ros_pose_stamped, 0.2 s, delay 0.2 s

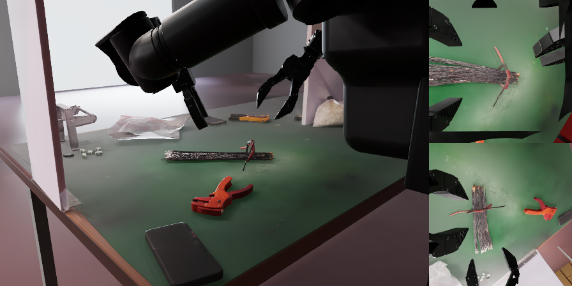R 367 -123 132, 16 62 -77, 70 48 53, 56. L 459 39 100, -22 -35 -91, -76 64 -6, 98. Camera -308 671 340, 72 -63 -28, -66 -75 -1
right_pose: {position: {x: 0.3673, y: -0.1230, z: 0.1325}, orientation: {x: -0.384, y: -0.859, z: -0.333, w: 0.056}}
right_gripper: {position: 0.0555}
left_pose: {position: {x: 0.4590, y: 0.0387, z: 0.0999}, orientation: {x: 0.406, y: -0.889, z: 0.114, w: 0.177}}
left_gripper: {position: 0.0977}

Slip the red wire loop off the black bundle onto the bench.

right_pose: {position: {x: 0.3638, y: -0.1134, z: 0.1266}, orientation: {x: -0.356, y: -0.880, z: -0.309, w: 0.052}}
right_gripper: {position: 0.0549}
left_pose: {position: {x: 0.4585, y: 0.0316, z: 0.0930}, orientation: {x: 0.371, y: -0.907, z: 0.083, w: 0.181}}
left_gripper: {position: 0.0964}
